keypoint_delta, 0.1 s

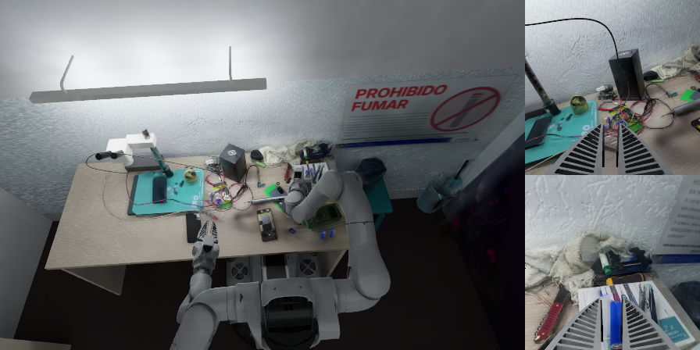R 181 1284 819, 25 53 81, 97 -17 -19, 25. L -251 1183 502, -4 37 93, 96 28 -7, 17. Camera 1367, -2 85 53, 100 2 0

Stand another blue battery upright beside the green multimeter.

R503504501504500500495501501 L500500500504501500495499500
